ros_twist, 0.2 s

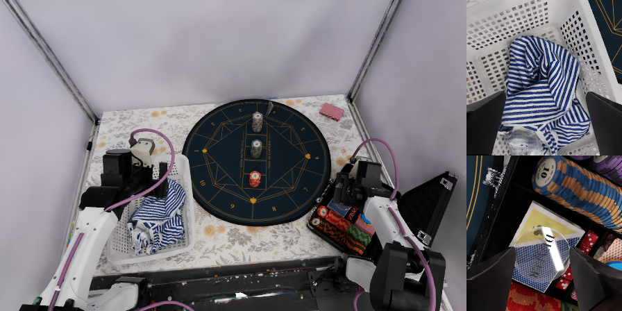R 249 -380 51, 52 -16 -84, -30 -95 -1, 59. L 306 245 185, 67 -22 -71, -28 -96 3, 88. Camera -101 15 930, 54 -3 -84, -9 -100 -2

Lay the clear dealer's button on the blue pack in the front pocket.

right_twist: {linear: {x: 0.000, y: 0.000, z: 0.000}, angular: {x: 0.01, y: 0.02, z: -0.01}}
right_gripper: {position: 0.046}
left_twist: {linear: {x: 0.000, y: 0.000, z: 0.000}, angular: {x: 0.00, y: 0.00, z: 0.00}}
left_gripper: {position: 0.088}
